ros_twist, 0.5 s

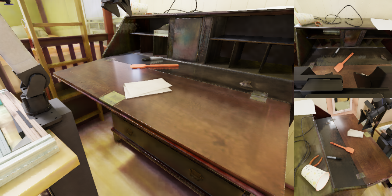R 380 3 247, 86 -1 -51, 0 -100 3, 73. Camera -46 -525 225, 64 60 -48, 68 -73 -2

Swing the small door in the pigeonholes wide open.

twist: {linear: {x: 0.110, y: -0.009, z: -0.053}, angular: {x: -0.05, y: -0.22, z: -0.16}}
gripper: {position: 0.073}
